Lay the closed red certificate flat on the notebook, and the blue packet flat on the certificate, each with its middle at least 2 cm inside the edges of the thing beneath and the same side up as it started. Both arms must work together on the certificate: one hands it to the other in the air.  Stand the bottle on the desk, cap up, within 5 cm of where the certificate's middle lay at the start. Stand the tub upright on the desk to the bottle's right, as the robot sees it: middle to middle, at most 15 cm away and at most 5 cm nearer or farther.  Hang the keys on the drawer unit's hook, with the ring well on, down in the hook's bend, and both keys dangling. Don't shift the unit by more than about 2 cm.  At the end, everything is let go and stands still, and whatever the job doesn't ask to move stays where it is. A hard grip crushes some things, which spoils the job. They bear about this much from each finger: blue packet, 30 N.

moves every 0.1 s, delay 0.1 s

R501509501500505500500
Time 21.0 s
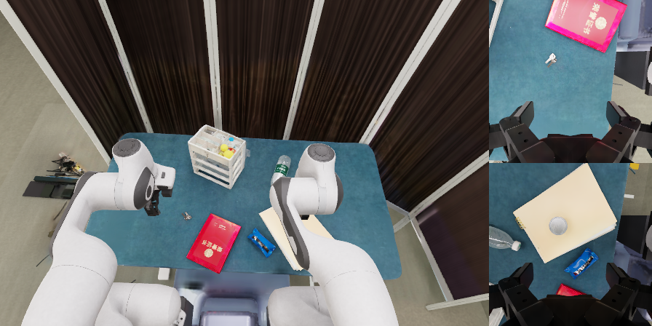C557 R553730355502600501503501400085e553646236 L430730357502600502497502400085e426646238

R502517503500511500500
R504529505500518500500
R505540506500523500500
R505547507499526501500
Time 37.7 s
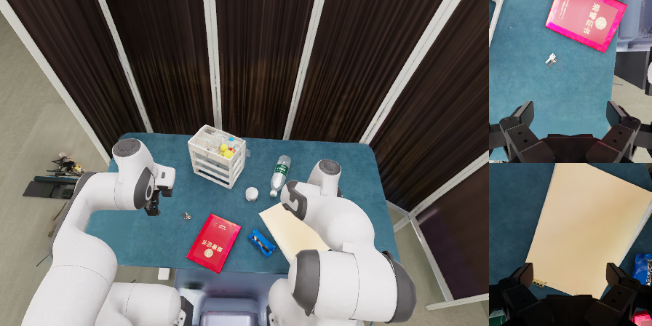C557 R569769368499600500442500419085e550637274 L430730358502600502497502400085e426646238

hold
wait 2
L511510501500498500490
L522520502500496500490
L523520502500496500493
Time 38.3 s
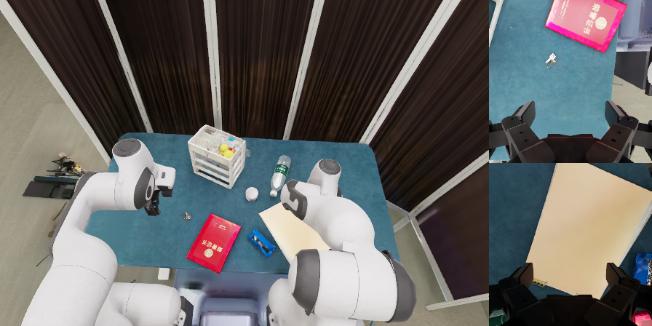C557 R569769368499600500442500419085e550637274 L431730358502600502497502400079e426646238

L530527503499495500500
L533531504499494500500
L538535505499492499500
L540538505499492499500
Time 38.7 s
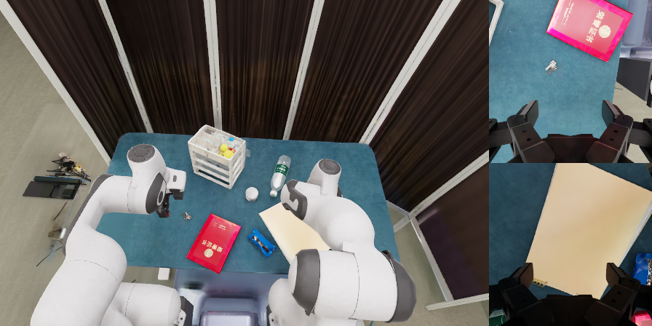C557 R569769368499600500442500419085e550637274 L439736358501600502502502400075e427645240

L541539505499492499500
L541539505499492500500
L530529504498494500500
L530529504498493499500
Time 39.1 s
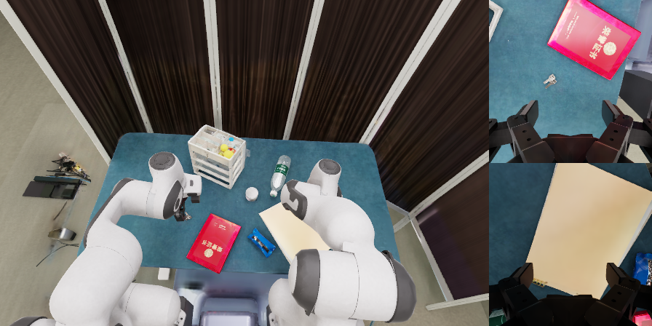C557 R569769368499600500442500419085e550637274 L450746358501600502508502400075e428642246

L532530505499493499500
L536534506499492499500
L540538505499492499500
L542540504498492499500
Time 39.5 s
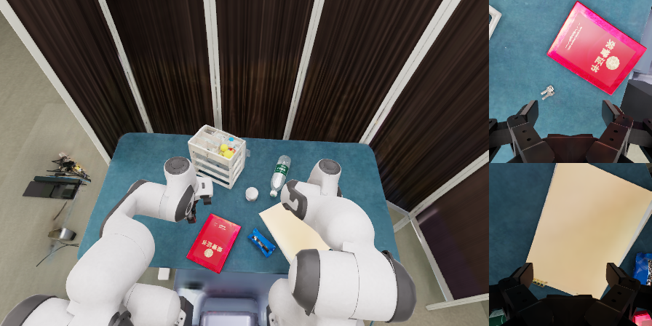C557 R569769368499600500442500419085e550637274 L458753359500600502514502401075e430640253

L543541504498492499500
L531531504498493499500
L532530505498493499500
L534530507498493498500
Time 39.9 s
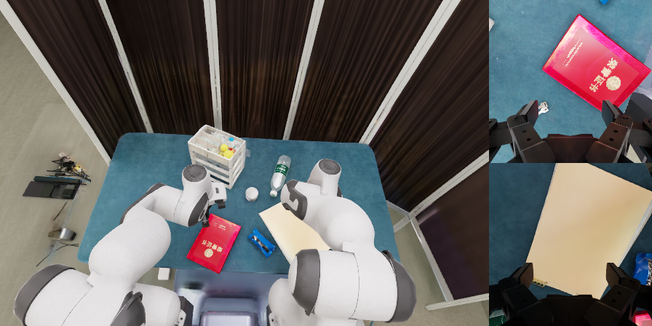C557 R569769368499600500442500419085e550637274 L468763359499600502520502402075e433638263

L540533508498492498500
L543537507498492499500
L545539507498492499500
L544540508498492500500
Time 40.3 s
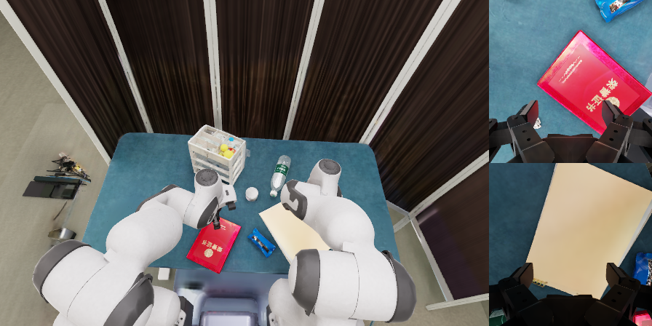C557 R569769368499600500442500419085e550637274 L477770360500600502527502404075e436638274

L532531508498494500500
L532531509498494499500
L531530510498494499500
L531530509498494499500
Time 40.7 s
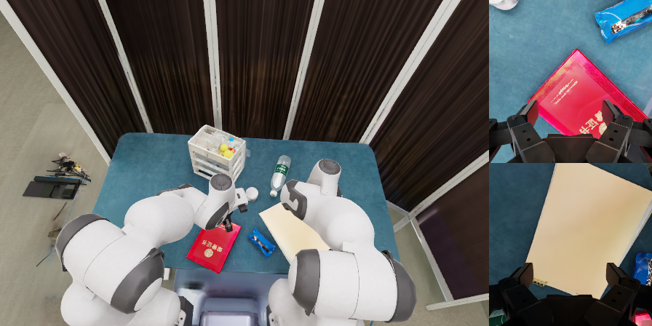C557 R569769368499600500442500419085e550637274 L487779360500600501533501406075e439639286

L531529507498495499500
L524523506498496499500
L522520505499497499500
L519517505
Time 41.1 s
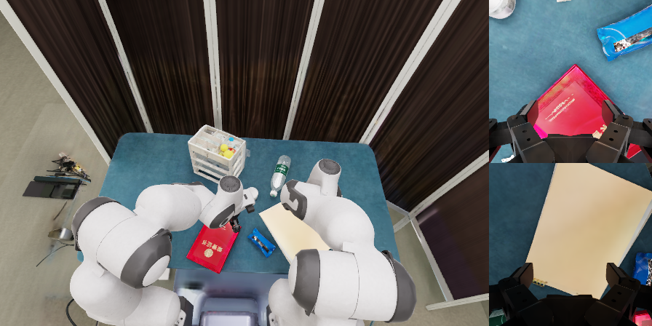C557 R569769368499600500442500419085e550637274 L493785361500600500537500407075e441641296

L518516504500498500500
L516515504499498500500
L514514504
L512514505499498499500
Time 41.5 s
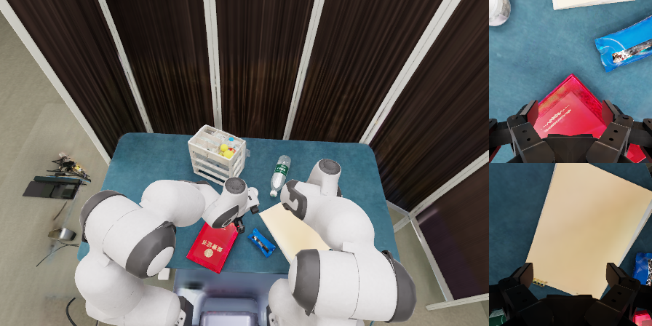C557 R569769368499600500442500419085e550637274 L497788361500600500539500408075e442643301

L511514505500497500500
L511514505
L510512504
L508510504
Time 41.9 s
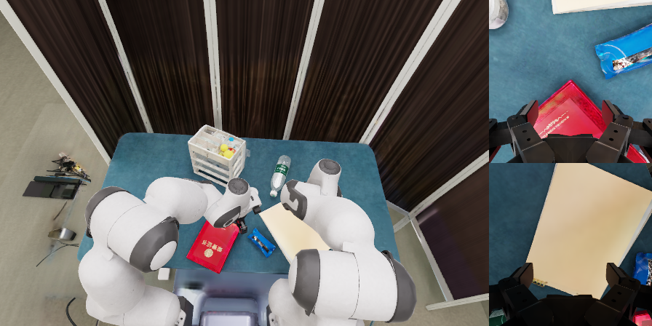C557 R569769368499600500442500419085e550637274 L499790361500600500541500409075e443644304

L506508504
L504507504
L504506504
L503506503
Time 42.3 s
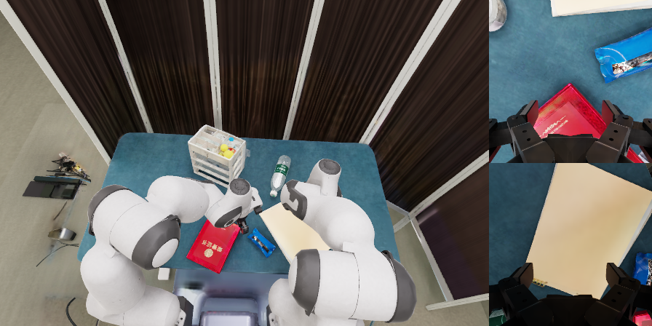C557 R569769368499600500442500419085e550637274 L500791362499600500541500409075e444645305

L503504502
L502502501
hold
hold
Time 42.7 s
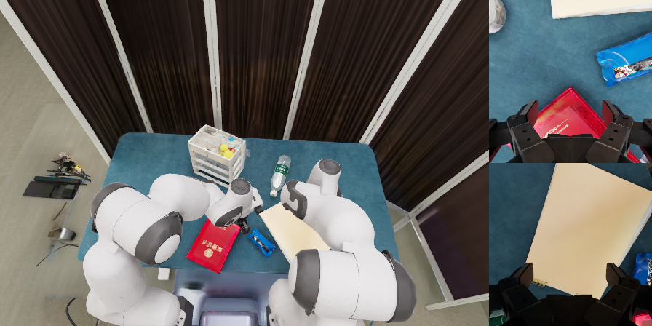C557 R569769368499600500442500419085e550637274 L501792362500600500542500409075e444646307

hold
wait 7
L499509500
L499519500
L499527499
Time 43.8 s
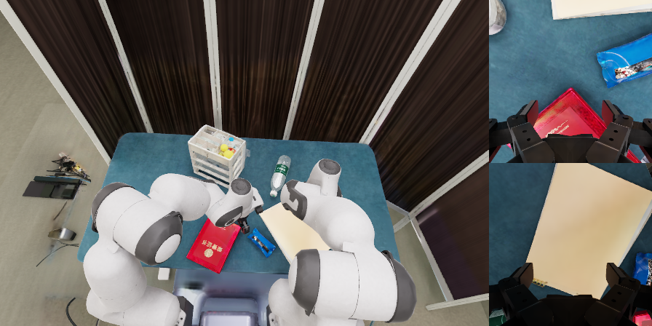C557 R569769368499600500442500419085e550637274 L501792363499600501541501409075e444646308

L500533497
L501534497
L502533498
L503526500
